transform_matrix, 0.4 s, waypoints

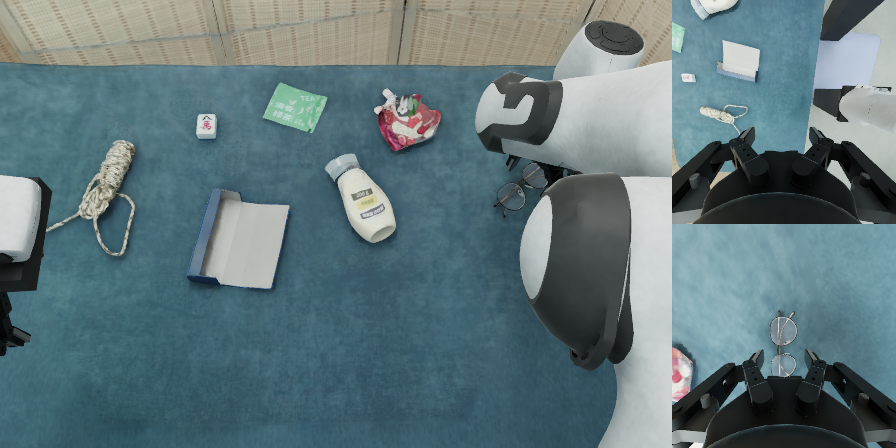R 612 -405 48, 0 0 -100, -76 -65 0, 64. L 331 255 326, 1 1 -100, -100 -4 -1, 85. Camera 128 -59 887, 44 -1 -90, -3 -100 0
right matrix: 0.651 -0.759 0.001 0.612 -0.759 -0.651 -0.001 -0.405 0.002 0.000 -1.000 0.048; gripper: 0.064
left matrix: 0.036 -0.999 0.014 0.331 -0.999 -0.036 0.009 0.255 -0.008 -0.014 -1.000 0.326; gripper: 0.085

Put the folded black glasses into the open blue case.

right matrix: 0.656 -0.755 -0.001 0.615 -0.755 -0.656 0.001 -0.406 -0.001 0.000 -1.000 0.027
